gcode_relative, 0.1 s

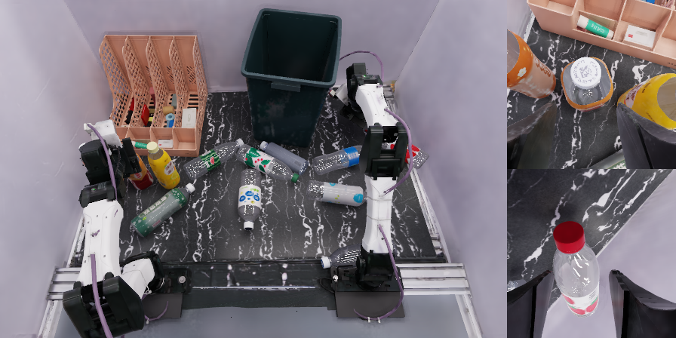R 531 -399 84, 29 -38 -88, 62 -63 47, 51. L 299 395 202, 84 25 -48, 28 -96 -1, 56. Camera -179 4 954, 51 1 -86, 0 -100 -2

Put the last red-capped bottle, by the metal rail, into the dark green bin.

T1 G91 G1 X0.6 Y-1.1 Z-4.4 A-0.1 B0.3 C0.2 S50.1
T2 G91 G1 X-1.1 Y-0.4 Z1.3 A0.0 B0.0 C0.0 S57.0
